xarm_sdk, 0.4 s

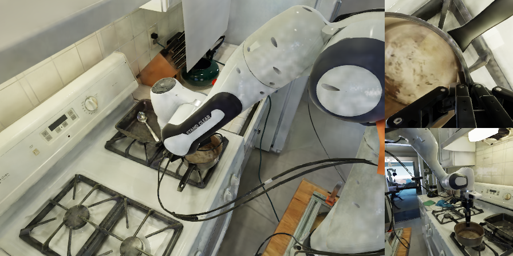R 514 -21 65, -5 -13 -99, 40 91 -14, 4. Camera 151 396 783, 43 -56 -71, -79 -61 0
arm.set_servo_cartesian([514.0, -21.2, 64.6, -172.2, 0.2, 156.2])
arm.set_gripper_position(41)

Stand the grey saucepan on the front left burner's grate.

arm.set_servo_cartesian([512.7, 1.3, 107.2, -172.2, -0.1, 156.3])
arm.set_gripper_position(2)
